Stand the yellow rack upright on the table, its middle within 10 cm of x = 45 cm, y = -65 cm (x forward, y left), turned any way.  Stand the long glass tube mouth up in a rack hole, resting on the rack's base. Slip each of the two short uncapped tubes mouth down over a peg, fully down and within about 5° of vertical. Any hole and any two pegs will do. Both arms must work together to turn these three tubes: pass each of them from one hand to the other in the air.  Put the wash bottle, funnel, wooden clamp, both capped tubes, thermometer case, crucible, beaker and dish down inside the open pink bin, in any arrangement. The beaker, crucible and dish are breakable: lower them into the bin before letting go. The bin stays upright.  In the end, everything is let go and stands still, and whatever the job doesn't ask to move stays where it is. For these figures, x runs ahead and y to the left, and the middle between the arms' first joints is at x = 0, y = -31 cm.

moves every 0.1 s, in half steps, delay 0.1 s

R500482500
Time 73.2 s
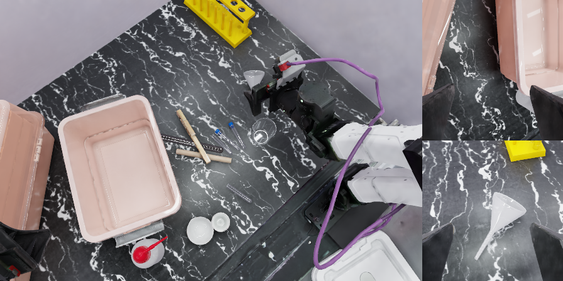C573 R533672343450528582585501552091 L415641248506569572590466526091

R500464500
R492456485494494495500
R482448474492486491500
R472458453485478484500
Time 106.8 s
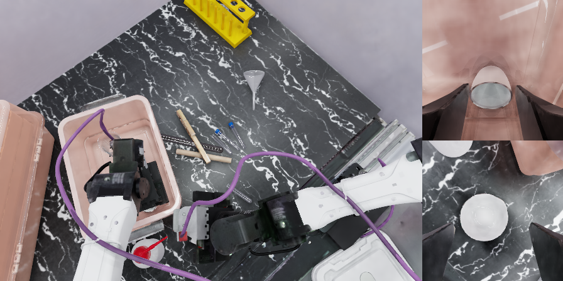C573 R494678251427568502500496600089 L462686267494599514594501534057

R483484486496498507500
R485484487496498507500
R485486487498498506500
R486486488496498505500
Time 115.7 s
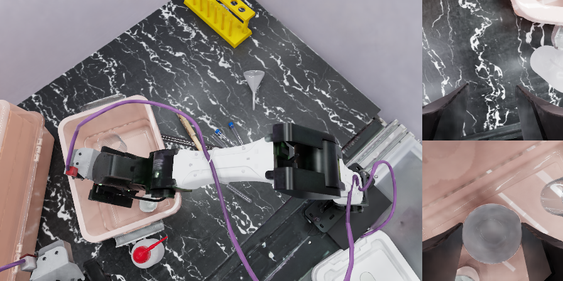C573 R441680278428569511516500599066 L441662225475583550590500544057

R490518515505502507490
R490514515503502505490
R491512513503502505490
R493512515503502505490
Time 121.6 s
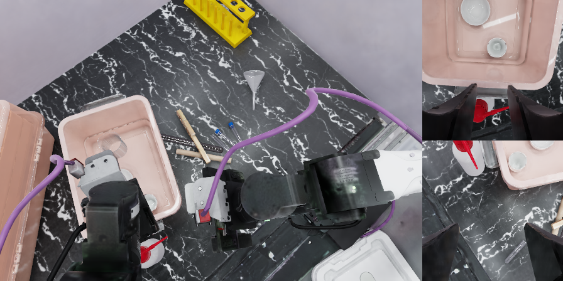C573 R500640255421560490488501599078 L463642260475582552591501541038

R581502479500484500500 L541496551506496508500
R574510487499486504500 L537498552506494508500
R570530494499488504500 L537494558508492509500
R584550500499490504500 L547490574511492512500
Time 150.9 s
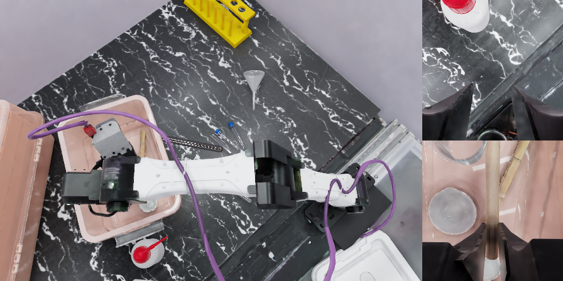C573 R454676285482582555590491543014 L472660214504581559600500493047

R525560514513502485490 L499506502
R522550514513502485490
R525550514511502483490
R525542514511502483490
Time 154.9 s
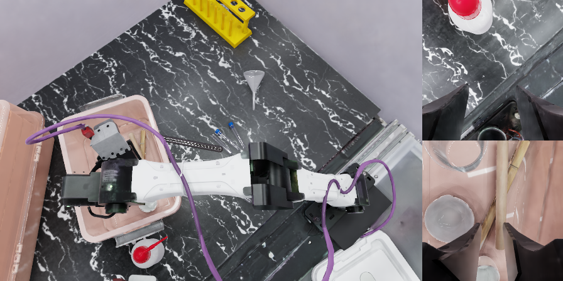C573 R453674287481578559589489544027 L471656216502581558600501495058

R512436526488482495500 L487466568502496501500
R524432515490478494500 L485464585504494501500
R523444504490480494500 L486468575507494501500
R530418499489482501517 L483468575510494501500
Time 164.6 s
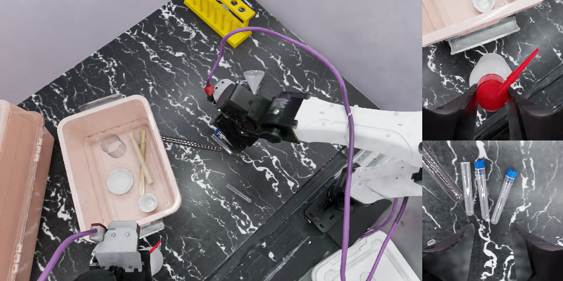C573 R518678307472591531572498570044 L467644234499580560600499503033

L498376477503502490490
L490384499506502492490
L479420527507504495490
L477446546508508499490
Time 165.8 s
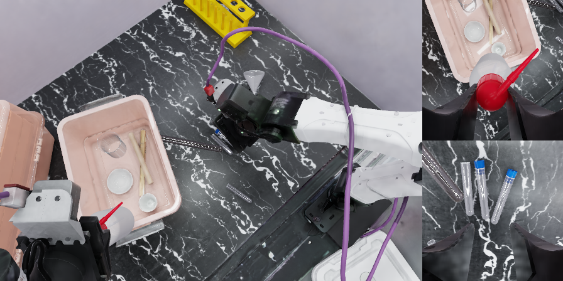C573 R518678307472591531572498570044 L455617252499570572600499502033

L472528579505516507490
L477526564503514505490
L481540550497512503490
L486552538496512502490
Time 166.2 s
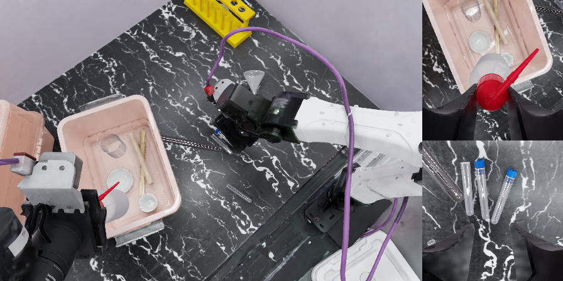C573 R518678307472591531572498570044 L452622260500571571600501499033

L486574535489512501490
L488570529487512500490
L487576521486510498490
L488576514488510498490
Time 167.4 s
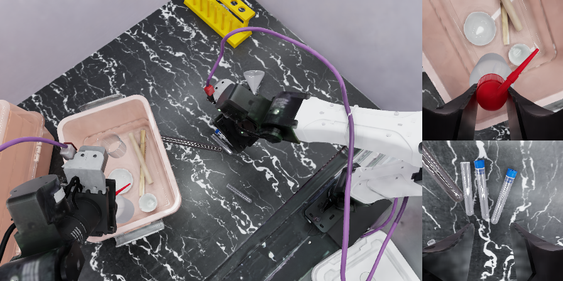C573 R518679307472591531572498570044 L448651264502583556600501494033

L497542503500506497490
L497534503500506497490
L497530503
L499528504
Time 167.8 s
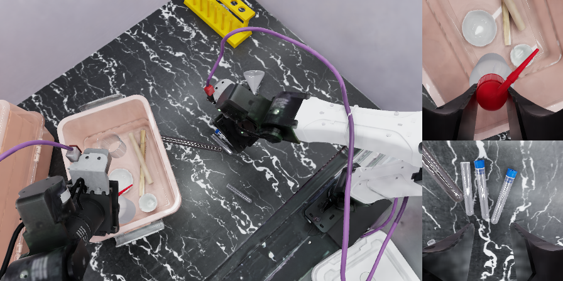C573 R518679307472591531572498570044 L448656264502583556600501494033

L499530504
L499528502498504496490
L499528502498504496490
L499528502498504496490
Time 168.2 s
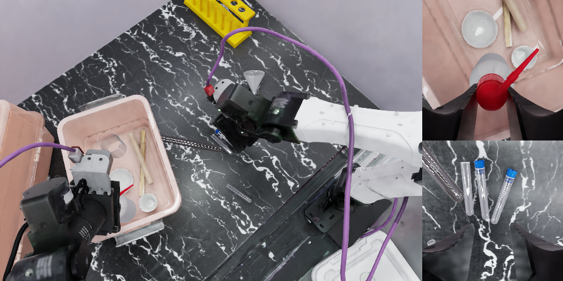C573 R518679307472591531572498570044 L448658264502583556600502494033

L500526500498504496490
L500522500498504496490
L500518500498504496490
L500514500498504496490
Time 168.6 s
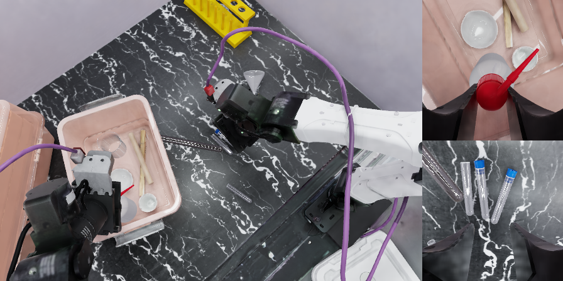C573 R518679307472591531572498570044 L448660264502582557600502494033

L500514500497504497490
L500516497495504496490
L500514497495504496490
L501510498
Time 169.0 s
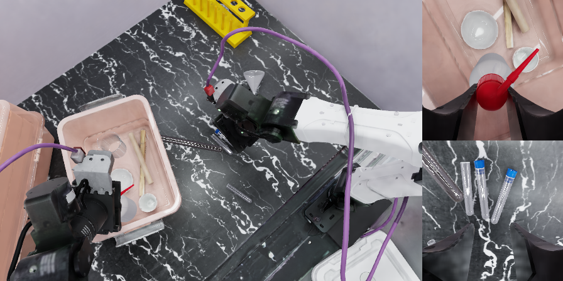C573 R518679307472591531572498570044 L447661264503583556600501493033

L504504498
L504500498
L504500498
hold
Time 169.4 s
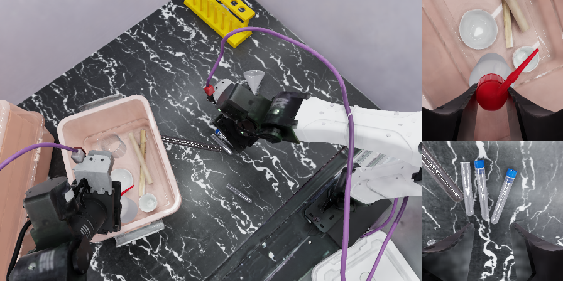C573 R518679307472591531572498570044 L448661264504583556600500492033

hold
hold
R502518501500498500500 L501500498500500500514
R505534504 L501500498500500500514
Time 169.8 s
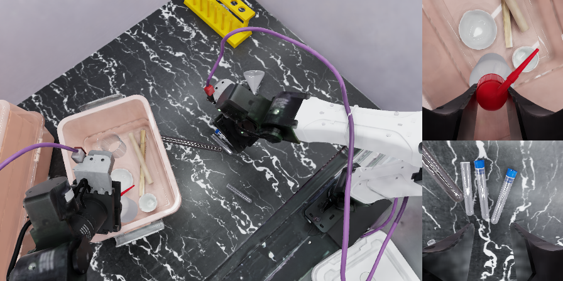C573 R518679307472591531572498570044 L448661264504583556600500492033

R505536504500496500500 L501500498500500500512
R496536507
R488530508500494506500
R484528507502496507500
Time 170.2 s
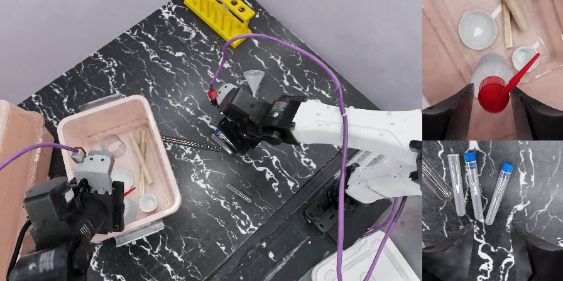C573 R521684307474592531572497570044 L448661264504583556600500492045

R485520505500496506500
R483516504500496506500
R483516504502496507500
R486518501500496506500
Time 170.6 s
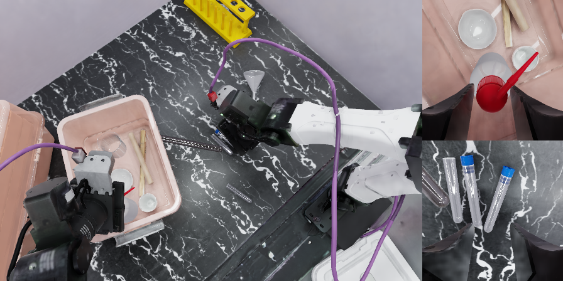C573 R521687308474591531572497570044 L448662264505583555600500492045

R486522501500496506500
R482520506499496504500
R482516506500496506500
R487514502
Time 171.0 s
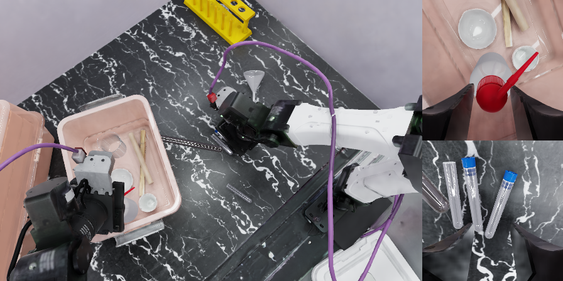C573 R520689308473591531571497570044 L448662264505583555600500492045

R489506501
R489502501
R489502501
R489502501
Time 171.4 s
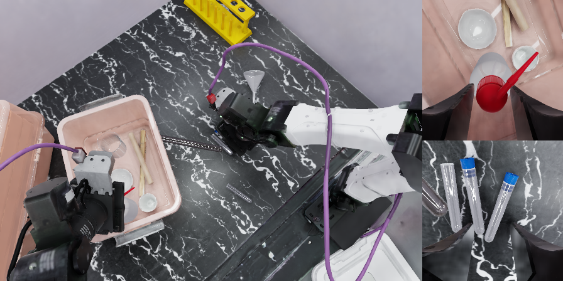C573 R520690308473591531571497570044 L448662264505583555600500492045

R490502499
R493502499
R496502499
hold
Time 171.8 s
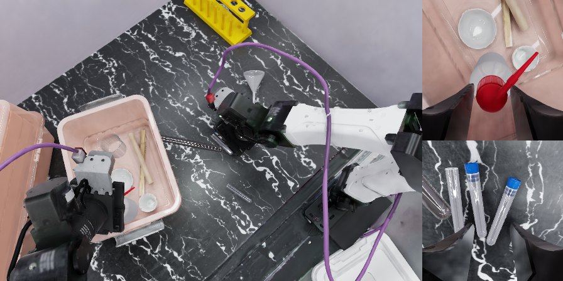C573 R519690308471590531571498571044 L448662264505583555600500492045

hold
hold
hold
R501500498500500500466
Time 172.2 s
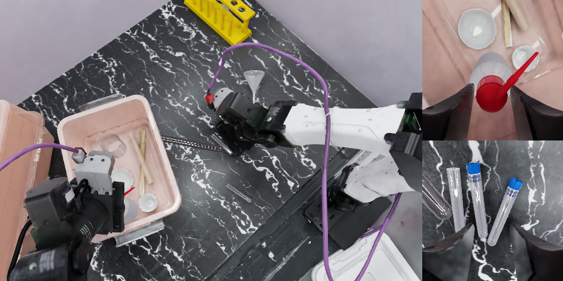C573 R518690308471591531570499571044 L448662264505583555600500492045

R500500500500500500466
R500500500500500500476
R501500498498500499489
R501500498498500499489
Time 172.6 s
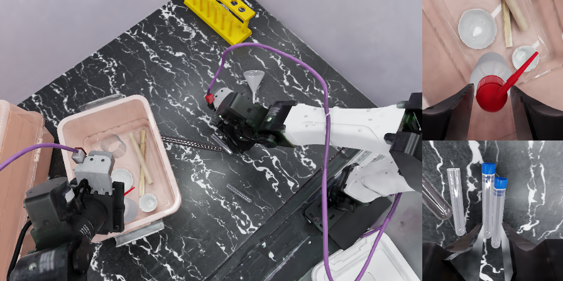C573 R518690308471590531570499571022 L448662264505583555600500492045

R501500498498500499489
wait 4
R503484500 L498484499
R502468501 L500466500
R495432503 L500442479494498498500
R481398510 L498416462491494498500
R469374515505500507490 L505420439488488498500
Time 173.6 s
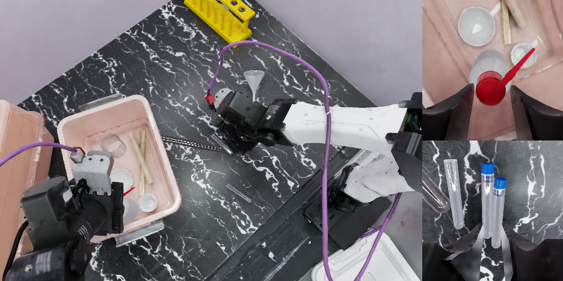C573 R520688307474592528570498571022 L448658263505584554600500492045

R470370514505500507490 L512438418484484500500
R482380506 L515462405480478502500
R494412498 L511480425480480502500
R495414493 L510502427485478503500
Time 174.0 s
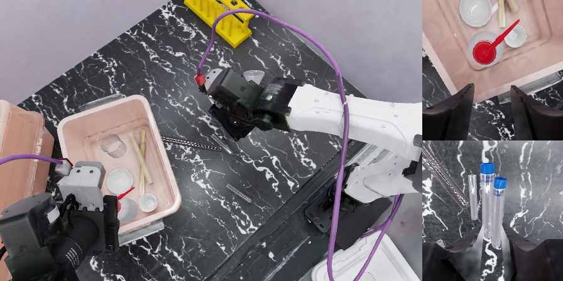C573 R514672311471591530570499571022 L450647254502585553600500497045

R497410492500498500490 L515522426487476502500
R490392494 L519534416489472504500
R487408494 L512524437492476503500
R485416487499498502490 L508530451497478503500
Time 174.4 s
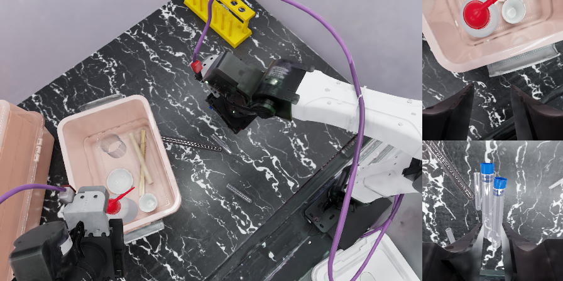C573 R512659311471591530570499571022 L453649242497587550600501505045

R483422480496498499490 L504546459502478501500
R474410478496496502490 L508564454504478501500
R476426482 L505544473507482504500
R463444476495498503490 L499526492513484503500
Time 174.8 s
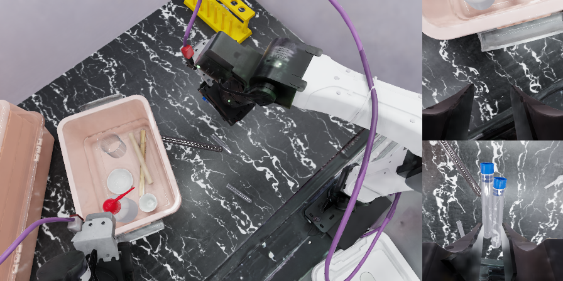C573 R508647311470591529569500573022 L456656232494587548599500513045

R447458473492498503490 L496522502515486505500
R423460473492496506490 L497534495513486503500
R437466478494498508490 L497526497510490503500
R436472477494500510490 L494510508507492504500
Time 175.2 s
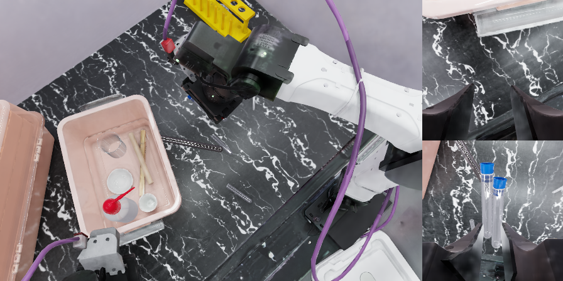C573 R500642309468591525566503575022 L457661229491585553599499517045

R431476476494500510490 L491500516505492504500
R411478472494498513490 L491500516503494503500
R424482475495498512490 L492502512500494503500
R425486470495498512490 L491502511
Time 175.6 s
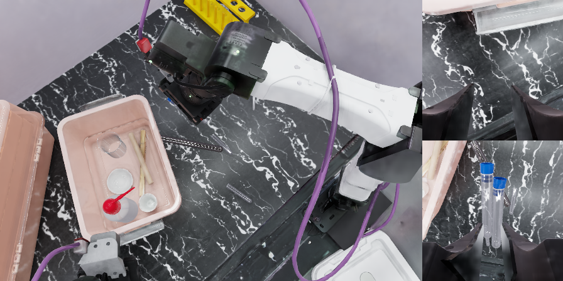C573 R489641306465591522565507576022 L457661229490583555598499518045

R424482469494500513490 L494502508
R409480465494498516490 L495500506
R425482468495498515490 L496496505
R429486463493498515490 L497496503
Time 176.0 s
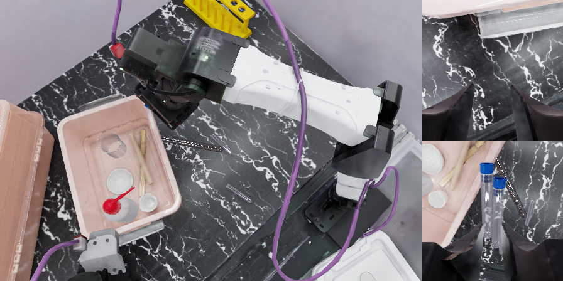C573 R478641303461590519563511577022 L456662230488583554598500520045

R427484459493498518490 L499496502
R411480456493498523490
R424482459495498522490
R420486455495496525490
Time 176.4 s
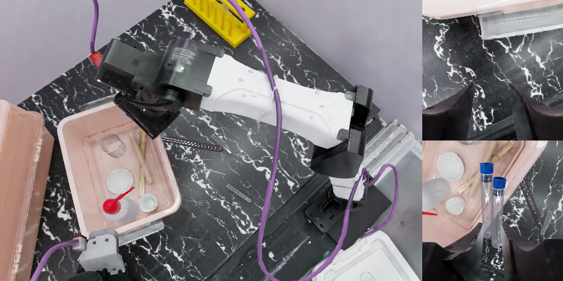C573 R468642299458589515561516578022 L456662230488583554598501521045

R416484454494498529490
R401482450494496535490
R411478456497498531490
R416496457497498529490
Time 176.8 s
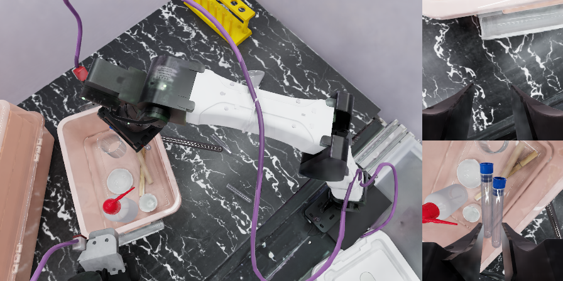C573 R460645293452587511558522579022 L456662230488583554598501521045

R420510461495498525490
R420526458493498523490
R438528465496498517490
R452550467495498509490
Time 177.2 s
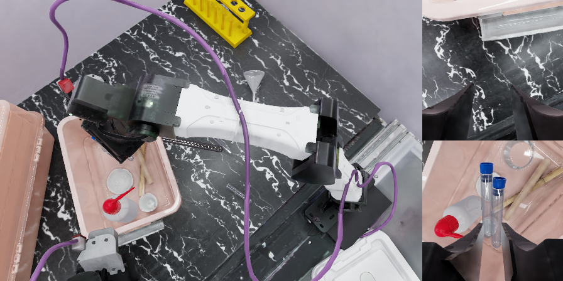C573 R451648288446584508554527579022 L456662230488583555598501521045

R462560473496500505490
R464570474496500502490
R470558477
R474562478497500500490
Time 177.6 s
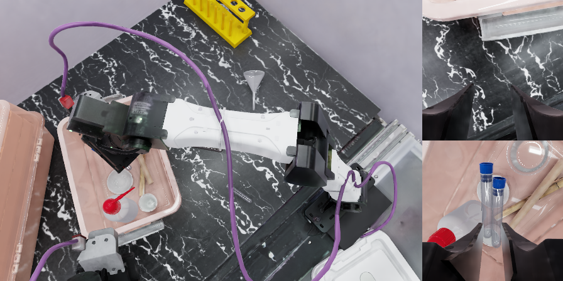C573 R448659285448585506554528579022 L456662230488583555598501521045

R481560479497500500490
R482558482497500500490
R484550481
R483544483
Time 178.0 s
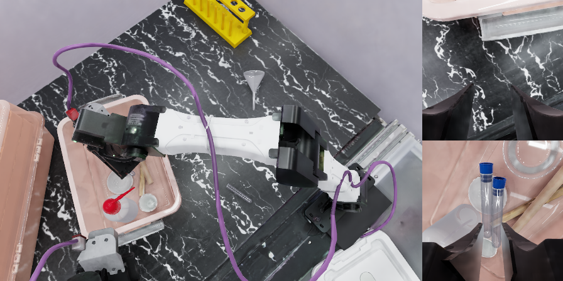C573 R448670284452588505555526579022 L456662230488583555598501521045

R483534483498502506490
R482526484499502507490
R479522485498502509490
R482518484499500507490
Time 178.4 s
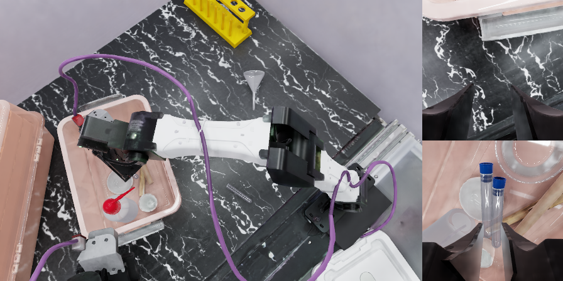C573 R448676284453588504556526579022 L456662230488583555598501521045

R483516486499500507490
R483516486499500507490
R486516485499500507490
R486518485499500507490
